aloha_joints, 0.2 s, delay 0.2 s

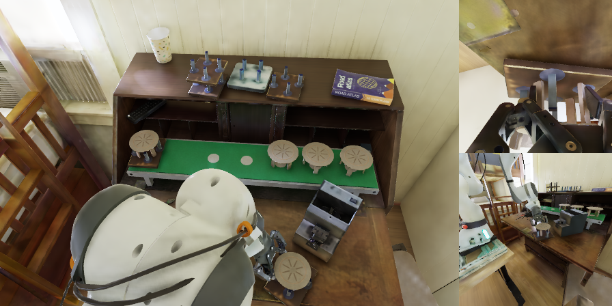R joints -61 16 25 -144 -73 132 151, 277 -339 24, -36 -53 -77, 83 -56 0, 63. Camera -18 -202 947, 64 -1 -77, -6 -100 -4
[-1.066, 0.272, 0.444, -2.517, -1.266, 2.295, 2.643, 0.72]

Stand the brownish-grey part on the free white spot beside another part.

[-1.072, 0.101, 0.465, -2.567, -1.114, 2.309, 2.478, 0.55]
